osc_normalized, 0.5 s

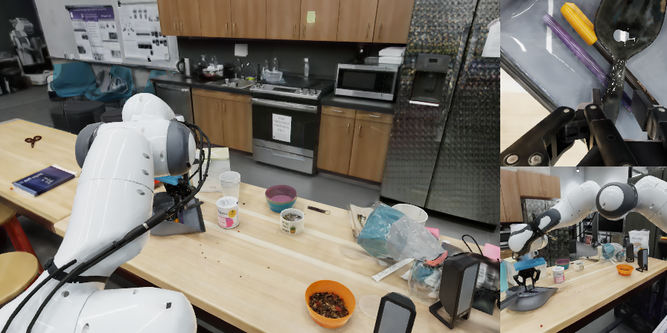R 628 393 36, -6 -1 -100, 6 100 -1, 35. Camera -152 -312 679, 80 42 -43, 45 -89 -3

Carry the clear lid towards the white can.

[-0.001, -0.002, 0.003, -0.003, 0.001, 0.000, 0.19]
